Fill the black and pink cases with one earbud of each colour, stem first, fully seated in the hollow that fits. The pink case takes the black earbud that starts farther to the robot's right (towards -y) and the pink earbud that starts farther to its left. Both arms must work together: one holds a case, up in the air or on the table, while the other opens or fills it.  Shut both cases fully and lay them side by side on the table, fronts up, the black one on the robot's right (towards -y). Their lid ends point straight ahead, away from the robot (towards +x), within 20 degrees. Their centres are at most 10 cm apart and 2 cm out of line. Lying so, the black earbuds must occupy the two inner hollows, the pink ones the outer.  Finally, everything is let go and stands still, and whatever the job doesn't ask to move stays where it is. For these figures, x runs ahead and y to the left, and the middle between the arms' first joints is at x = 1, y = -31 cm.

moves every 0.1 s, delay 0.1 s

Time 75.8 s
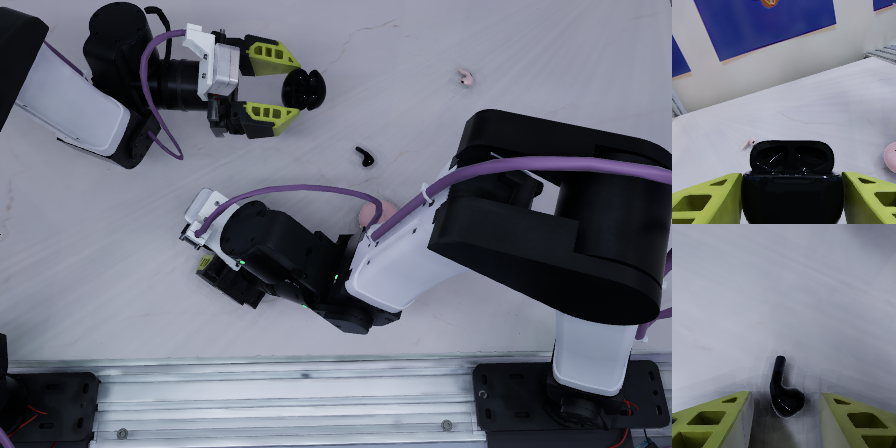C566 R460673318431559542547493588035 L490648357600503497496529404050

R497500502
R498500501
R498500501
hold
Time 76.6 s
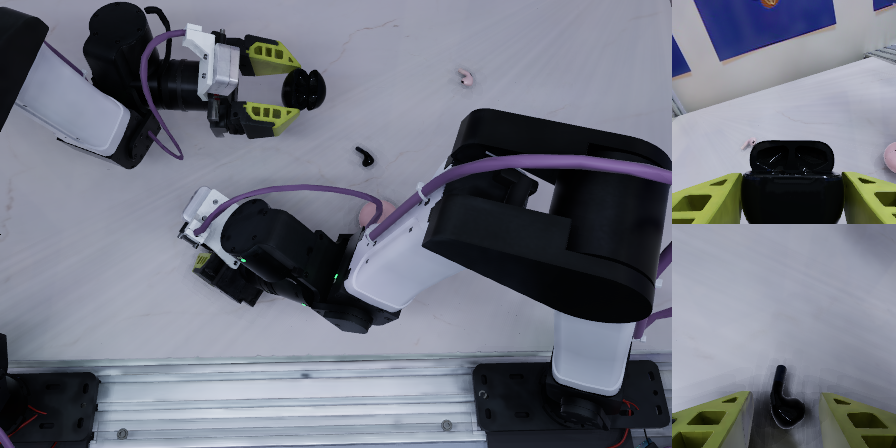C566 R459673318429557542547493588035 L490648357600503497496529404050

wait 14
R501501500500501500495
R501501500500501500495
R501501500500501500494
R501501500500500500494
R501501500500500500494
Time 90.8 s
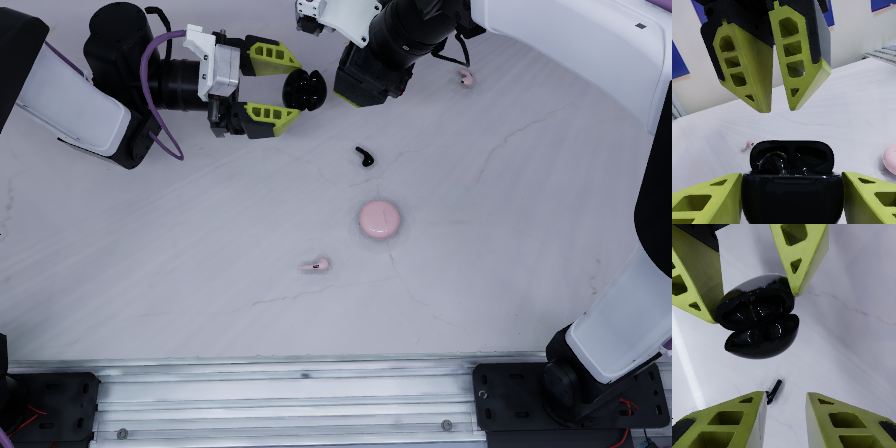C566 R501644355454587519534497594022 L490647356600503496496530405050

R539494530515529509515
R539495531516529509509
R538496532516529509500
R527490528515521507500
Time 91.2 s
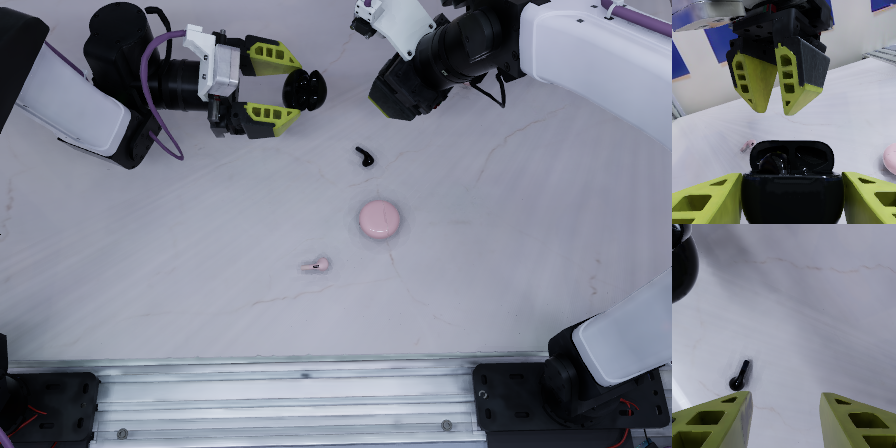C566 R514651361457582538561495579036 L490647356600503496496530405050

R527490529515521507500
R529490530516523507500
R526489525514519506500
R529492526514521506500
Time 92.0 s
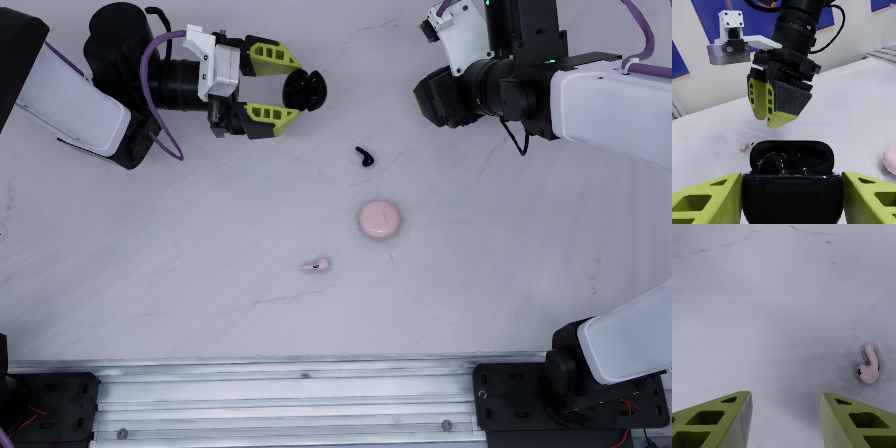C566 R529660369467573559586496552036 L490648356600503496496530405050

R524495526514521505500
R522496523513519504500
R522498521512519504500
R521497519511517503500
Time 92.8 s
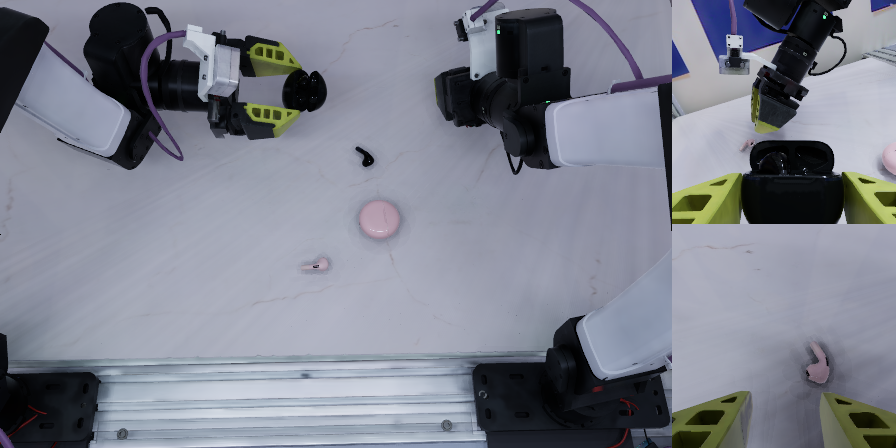C566 R537664376480564574597500526036 L490648356600503496496529404050

R514499510508515501500
R514497510508515502500
R511494510509513501500
R509491510508510500500
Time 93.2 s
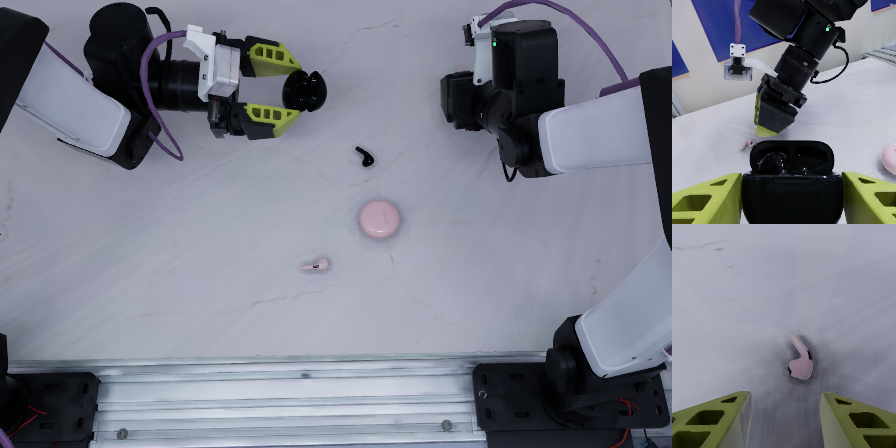C566 R540667377486563576599501517036 L490648356600503496496529404050

R507489509508507500500
R507489508507506499500
R506490507506505499500
R506491506505504499500
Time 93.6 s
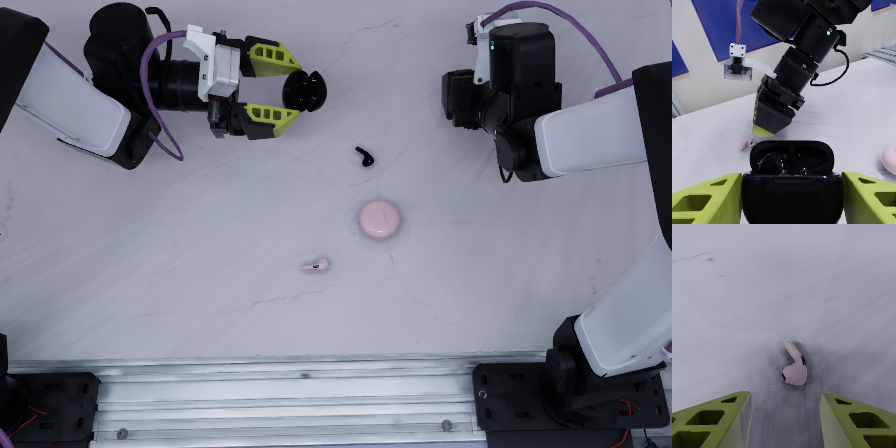C566 R541667378489561579599502513036 L490648356600503496496529404050

R504493505504503499500
R503495503503502499500
R502496502
hold
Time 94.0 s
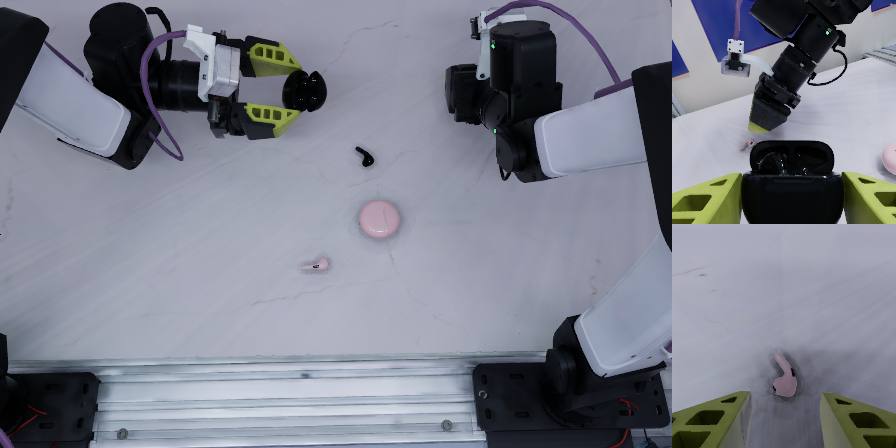C566 R542665379492558581600500510036 L490648356600503496496529404050

hold
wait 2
R499502502500494502500
R498505504499488504500
R497508506499483506500
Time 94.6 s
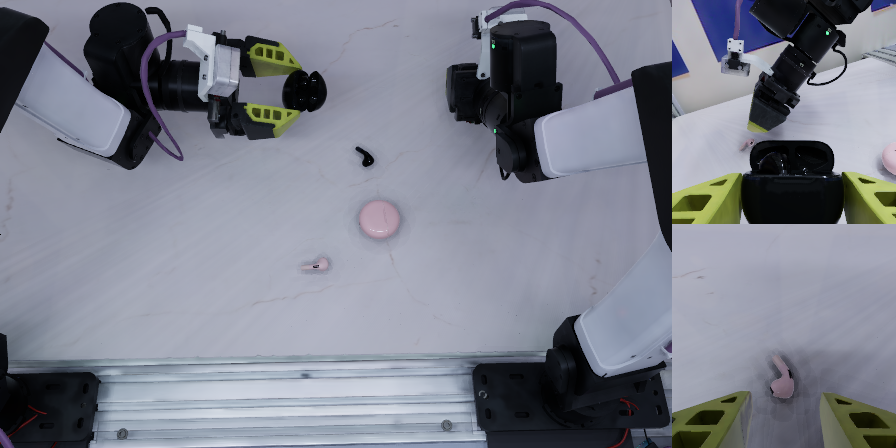C566 R542665380490557581599501511036 L490648356600503496496529404050

R496511506499479507500
R491510507500482506500
R486505508501485504500
R485501510503489503500
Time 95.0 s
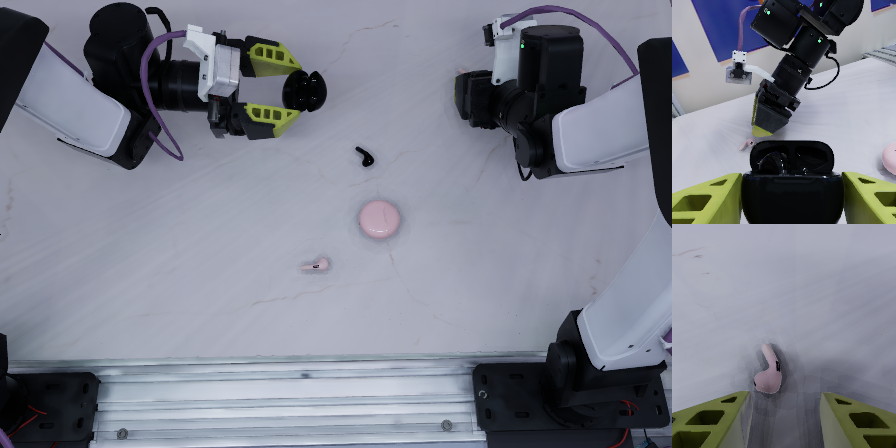C566 R544670380480560577598506520036 L490648356600503496496529404050

R489498512504492502500
R491496513504494502500
R492496513504495502500
R492497514504495502500
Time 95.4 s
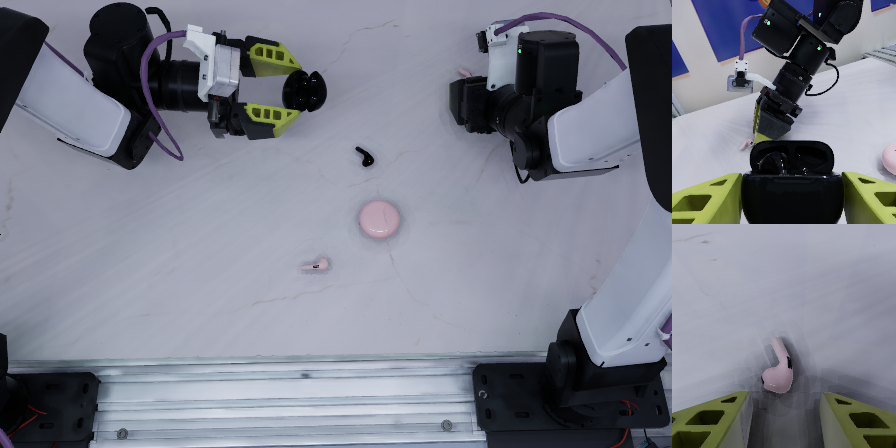C566 R543673380477560576597507524036 L490648356600503496496529404050

R493497512503495502500
R493496510503495502500
R493496507502495501500
R494496507502495501500
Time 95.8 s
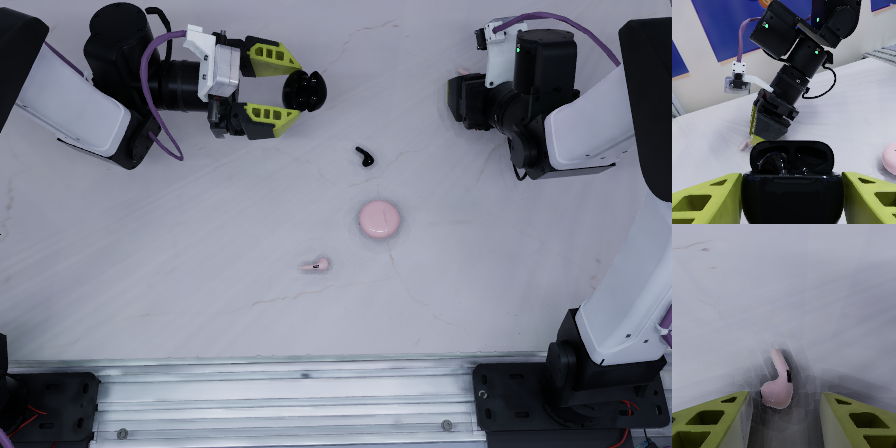C566 R542673382476559578597507524036 L490648356600503496496529404050

R494496506501496501500
R494496506501496501500
R495497505501496501500
R496499503500497501500
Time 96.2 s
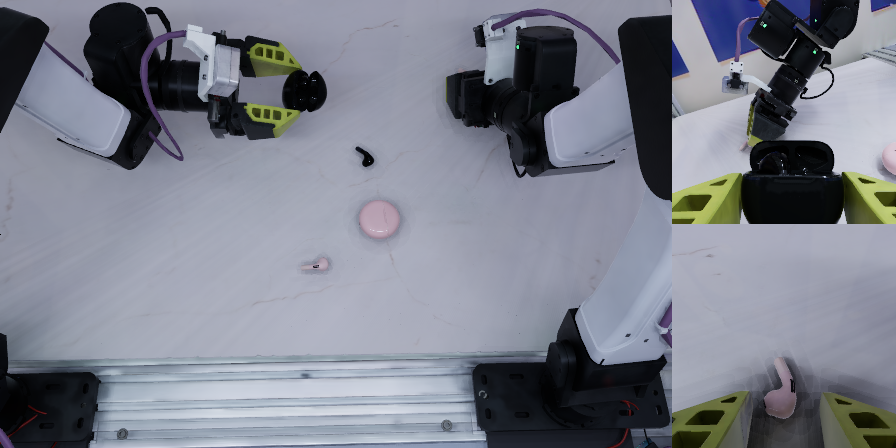C566 R541672383474557578596507527036 L490648356600503496496529404050

R498501500
hold
hold
hold
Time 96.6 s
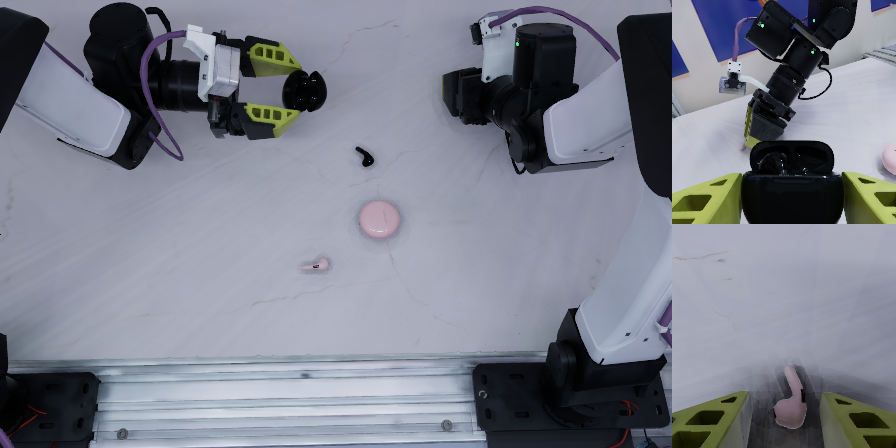C566 R540672383472557577595508529036 L490648356600503496496529404050

hold
R501501499
R502502498
R502502498
R502501499
R502501499
R502501499
R501501499500500500495
R501501499500500500495
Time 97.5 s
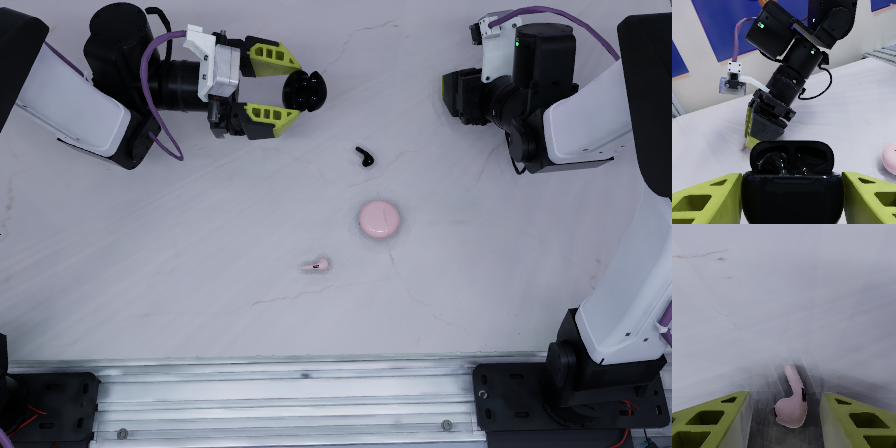C566 R540672383472557577595508529035 L490648356600503496496529404050

R501501499500500500494
R501501499500500500494
R501500499500500500494
R500500499500500500494
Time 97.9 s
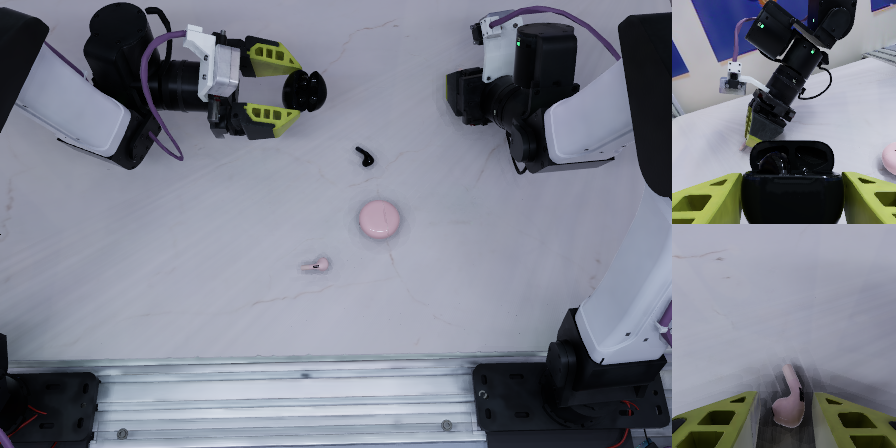C566 R540672383472557577595508529027 L490648356600503496496529404050

R500501499500500500494
R500501499500500500494
R500500499500500500494
R500500499500500500494
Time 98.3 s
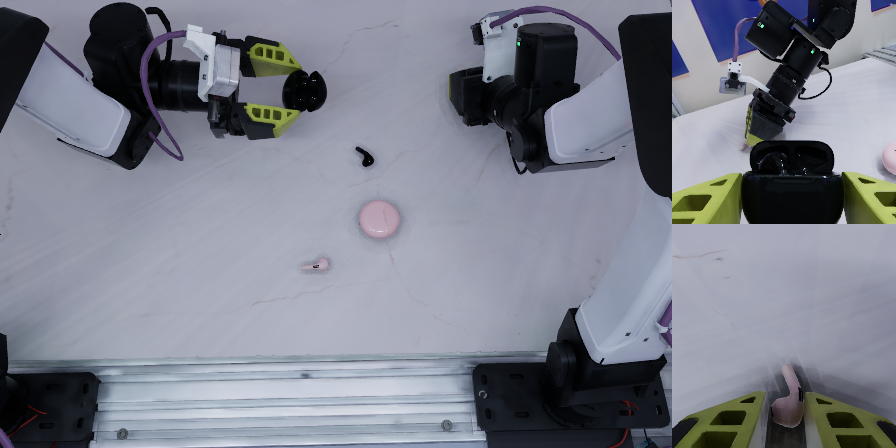C566 R541672383472557577595508529018 L490648356600503496496529404050

R500501499500500500494
R500501499500500500494
R500500499500500500495
R500500499500500500495
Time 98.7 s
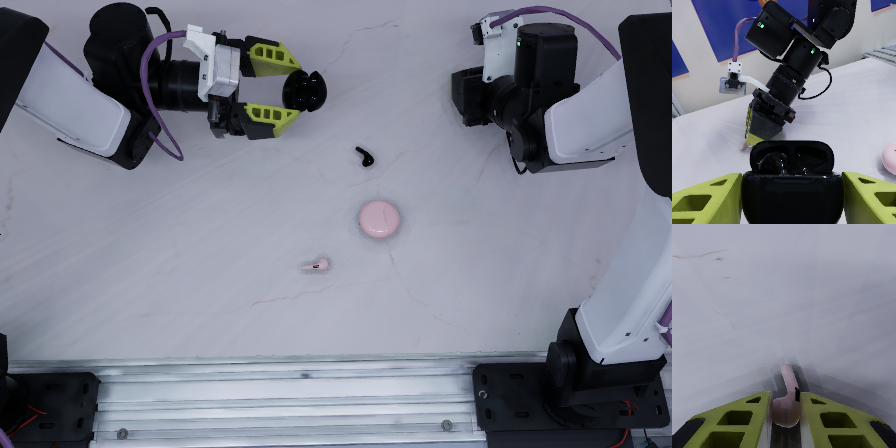C566 R541672383472557577595508529015 L490648356600503496496529404050

R500501499500500500507
hold
hold
hold
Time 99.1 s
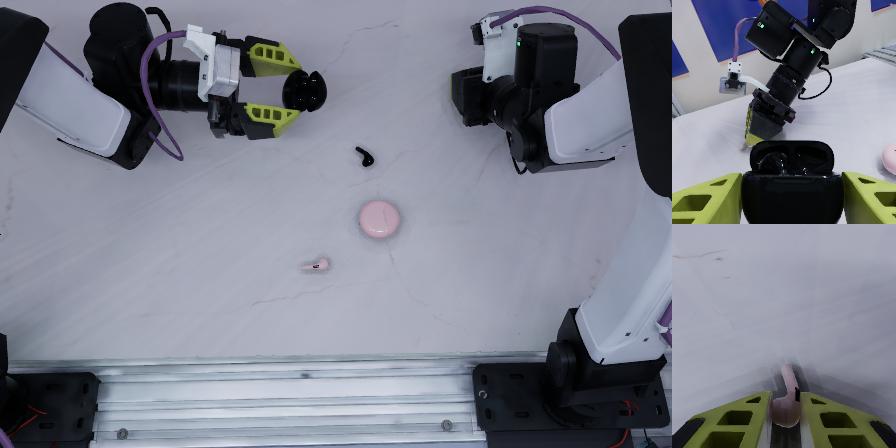C566 R541672383472557577595508529015 L490648356600503496496529404050

R495487496501495496500
R491474493502489491500
R480460484502483487500
R472449479503479485500
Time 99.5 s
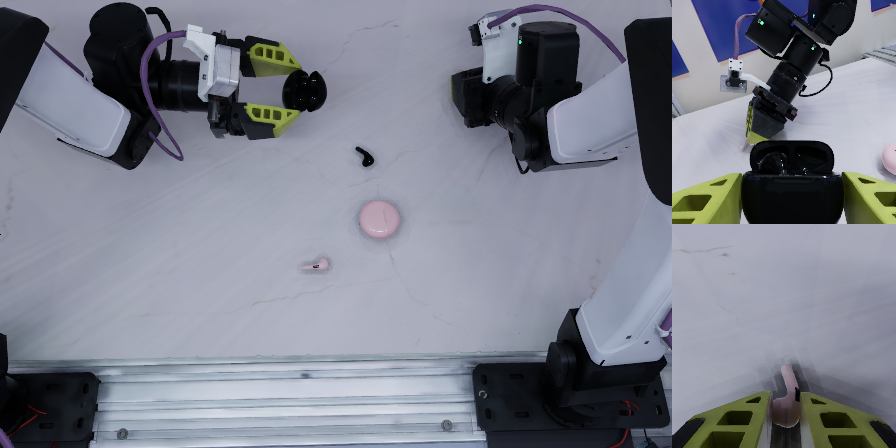C566 R540670382471558576594503533015 L490648356600503496496529404050

R460450473503477484500
R456455469502476483500
R455460466501477482500
R457461466501479481500
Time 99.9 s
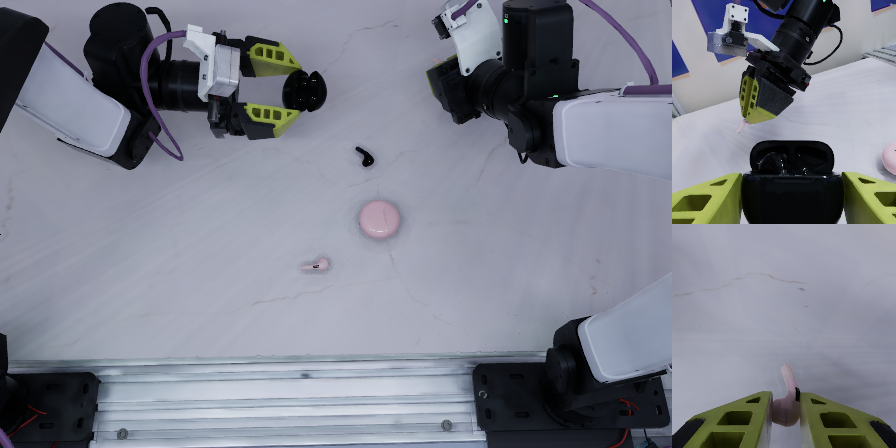C566 R525654371459559569580487558015 L490648356600503496496529404050

R463465470502482482500
R469470474502485483500
R476475478502489484500
R476476479502489484500
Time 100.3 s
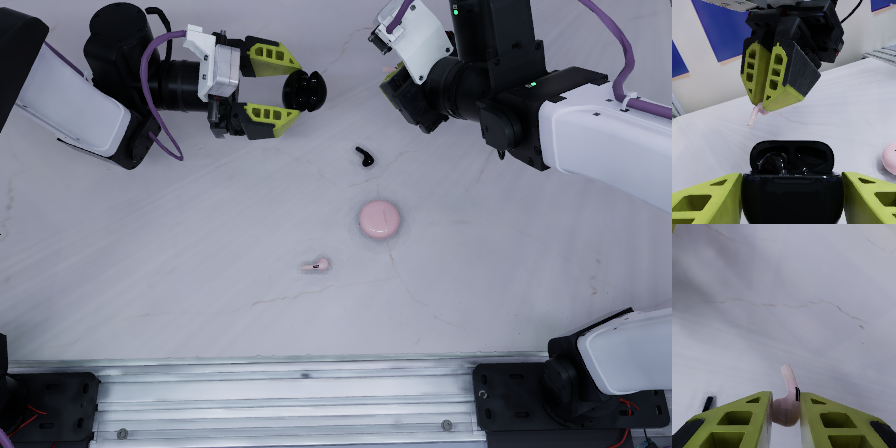C566 R511647361453564560563476574015 L490648356600503496496529404050

R474474480504489485500
R477473483505490487500
R479476485505490487500
R482479489505491487500
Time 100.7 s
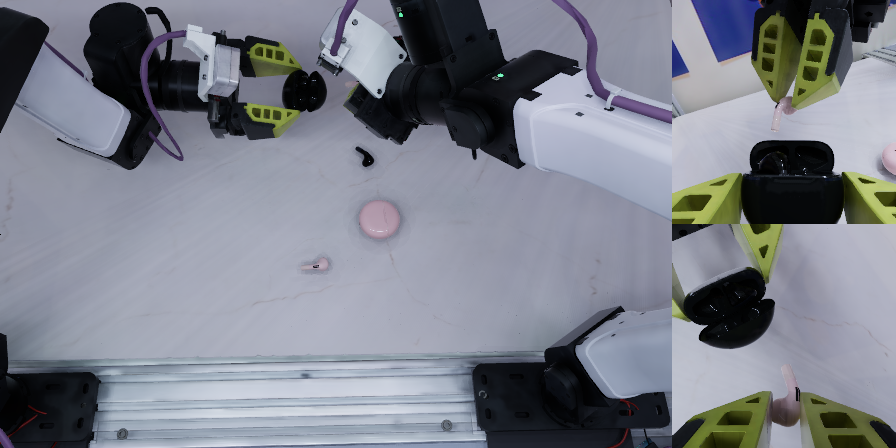C566 R502644354452569554549469582015 L490648356600503496496529404050

R483481491505492488500
R487486494504494490500
R491496497503495490500
R493500500503495490500
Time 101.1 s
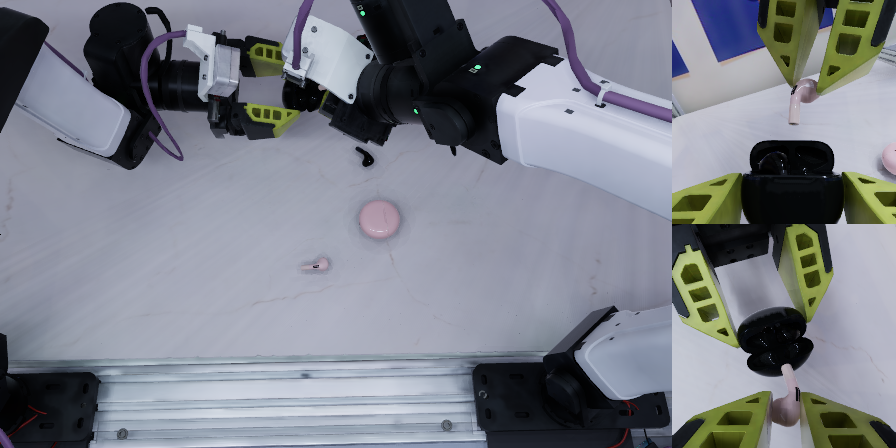C566 R495640350451571551535462586015 L490648356600503496496529404050

R493500502503495491500
R492496503503496493500
R492495503503496494500
R492495503503496494500
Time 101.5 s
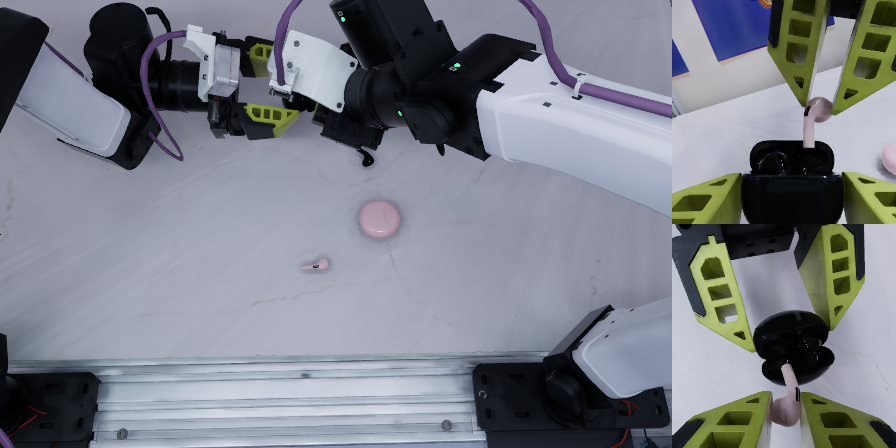C566 R493643349453573549528460587015 L490648356600503497496529404050

R492495503503496494500
R493494503503497495500
R496493503503499496500
R498492503503501497500
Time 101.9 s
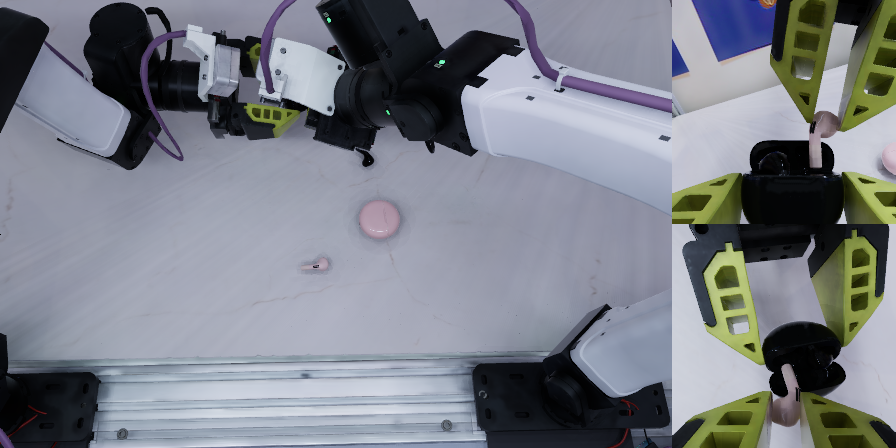C566 R490644349453575547521458588015 L490648356600503497496529404050

R499491503502501497500
R499491503502502498500
R499491504502502498500
R500493503
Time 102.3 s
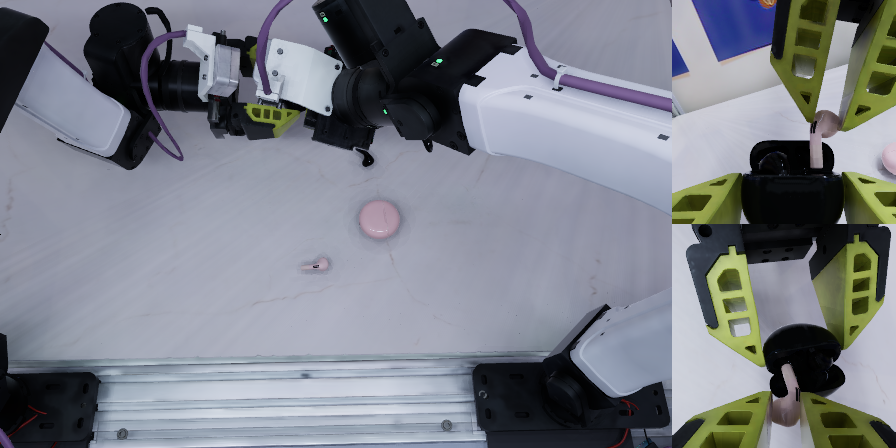C566 R490643349453574548521457588015 L490648356600503497496529404050

R501497502
hold
hold
hold
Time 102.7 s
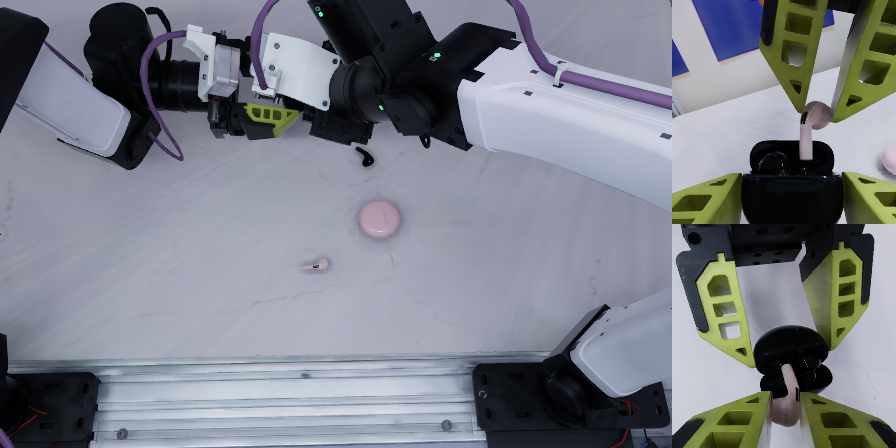C566 R490642350455575549521456587015 L490648356600503497496529404050

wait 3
R499498500
R498498500498500500500
R498498500
R498500500
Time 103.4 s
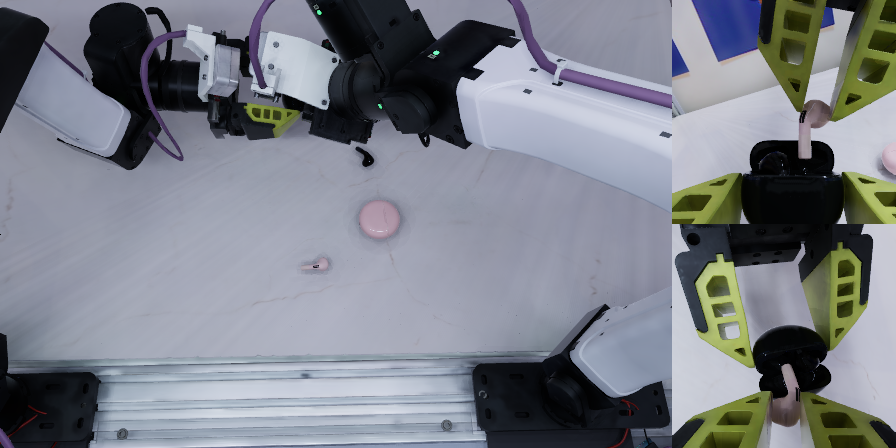C566 R490641350455575549521456587015 L490648356600503497496529404050

R499504498
R499505498
R498505498
R498505499
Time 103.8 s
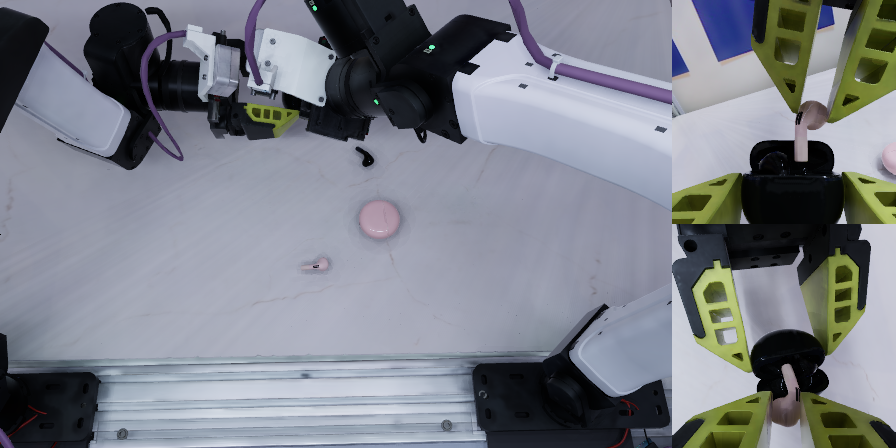C566 R490642350456575549521456587015 L490648356600503497496529404050

R497504500
R497504500
R497503501
R497502501
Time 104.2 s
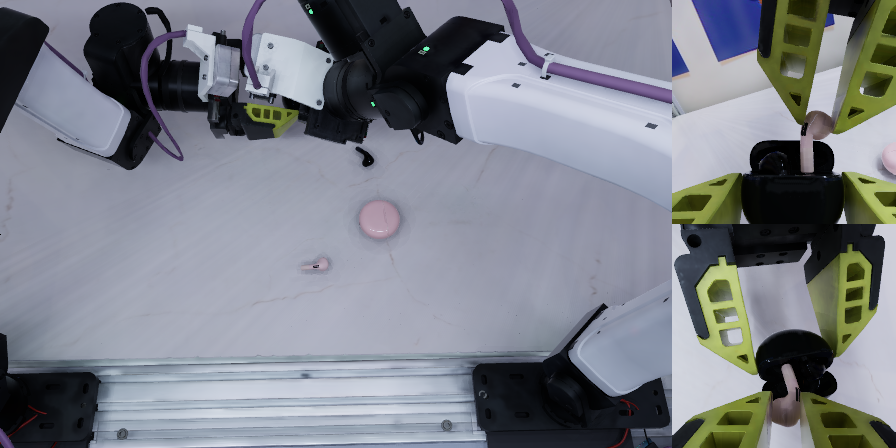C566 R489643350456576547520457588015 L490648356600503497496529404050

R497501502
R497500502
R497499501
R497498501
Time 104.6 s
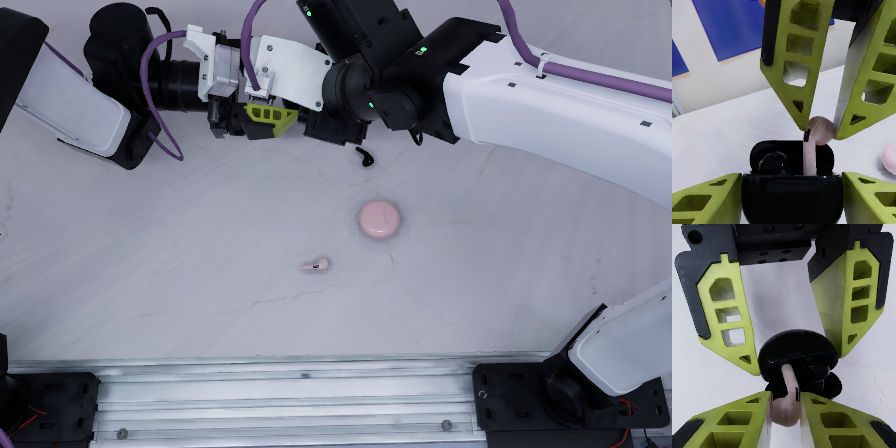C566 R489644350457577547520457588015 L490648356600503497496529404050

R497498502
R498498502
R498498502
R499499502
